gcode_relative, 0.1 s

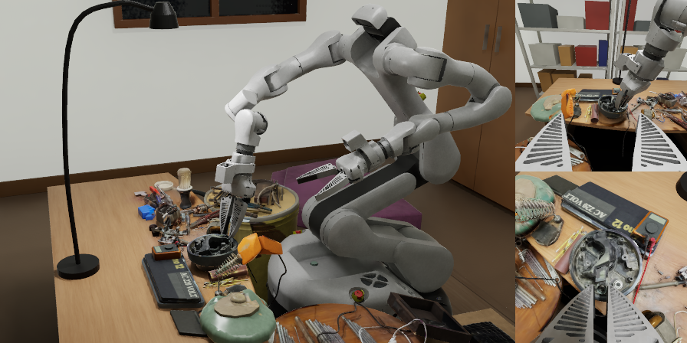R 558 162 89, 28 19 -94, 55 -84 0, 21. L 337 250 232, 93 -2 -37, -1 -100 2, 119. Camera 1014 1693 864, -32 -88 -34, -94 34 0

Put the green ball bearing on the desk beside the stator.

T1 G91 G1 X1.4 Y-0.1 Z1.4 A0.1 B-0.1 C-0.1 S19.9
T2 G91 G1 X0.0 Y0.0 Z0.0 A0.0 B0.0 C0.0 S119.2
